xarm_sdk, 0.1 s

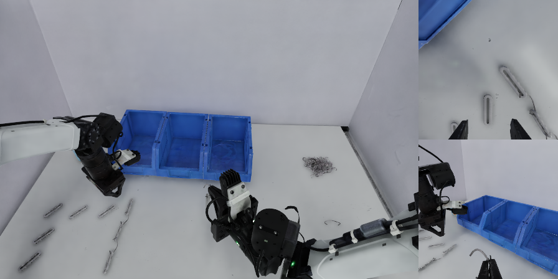R 263 -8 216, 83 56 -2, 56 -83 1, 3. L 377 277 79, 16 -5 -99, -64 -76 -7, 42. Camera -133 0 706, 76 1 -65, 2 -100 2
right.set_servo_cartesian([262.6, -7.7, 215.8, 143.2, -88.8, 71.1])
right.set_gripper_position(26)
left.set_servo_cartesian([377.1, 277.4, 79.2, -175.9, -8.9, -40.7])
left.set_gripper_position(381)

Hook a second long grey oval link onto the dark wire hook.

right.set_servo_cartesian([262.6, -7.7, 215.9, 143.2, -88.8, 71.1])
right.set_gripper_position(16)
left.set_servo_cartesian([353.7, 303.9, 51.1, -180.1, 0.9, -40.9])
left.set_gripper_position(383)
